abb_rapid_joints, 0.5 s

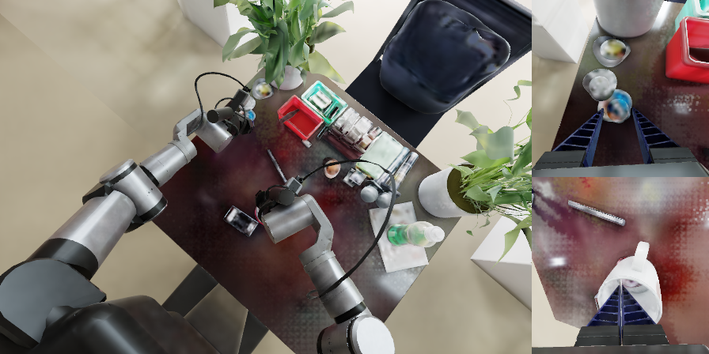R joints -70 -14 72 -67 -66 60 -23, 357 102 63, 9 29 -95, 1 -96 -29, 4. L joints -41 30 -15 -40 30 33 78, 562 376 11, 62 10 -78, 14 -99 -1, 53. Camera 278 38 932, 17 14 -97, 65 -76 0
T_ROB_R: MoveAbsJ [-70.5,-14.0,72.3,-66.9,-66.4,60.4,-22.8], vmax, fine, tool0;
T_ROB_R: g_MoveTo 3.6;
T_ROB_L: MoveAbsJ [-40.6,30.0,-15.4,-39.8,30.2,32.7,77.9], vmax, fine, tool0;
T_ROB_L: g_MoveTo 52.5;

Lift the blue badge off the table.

T_ROB_R: g_MoveTo 18.6;
T_ROB_L: MoveAbsJ [-40.6,30.0,-15.3,-39.3,30.8,32.1,78.2], vmax, fine, tool0;
T_ROB_L: g_MoveTo 28.0;
